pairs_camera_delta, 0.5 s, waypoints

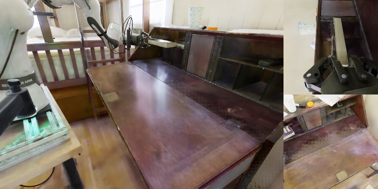R 80 -388 1016, 97 15 -19, -4 88 48, 32. Camera 296, 0 -88 -47

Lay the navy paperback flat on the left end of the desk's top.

position x=-64 y=-10 z=-40 rotation rx=-0.8 ry=+0.8 rz=-1.6 grip=-31
